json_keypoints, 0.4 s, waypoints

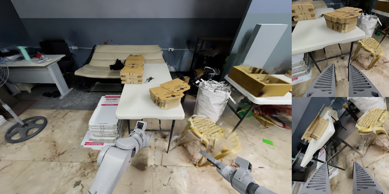R 417 -338 6, 81 31 -49, -18 -68 -72, 76. L 521 14 92, 72 -27 -64, -35 -94 1, 40. Base. Camera 52 25 716, 81 0 -59, 0 -100 0
{"right": {"points": [319.6, -375.2, 64.9, 425.7, -305.6, 40.4, 408.8, -370.7, -28.6]}, "left": {"points": [434.7, 46.6, 169.2, 509.9, -14.4, 92.2, 531.1, 42.2, 91.7]}, "base": [0.0, 0.0, 0.000]}

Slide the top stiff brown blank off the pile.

{"right": {"points": [302.3, -405.3, 85.8, 415.4, -347.9, 83.0, 402.8, -385.7, 10.8]}, "left": {"points": [456.0, -36.8, 198.7, 529.0, -100.9, 124.6, 550.0, -60.3, 124.3]}}
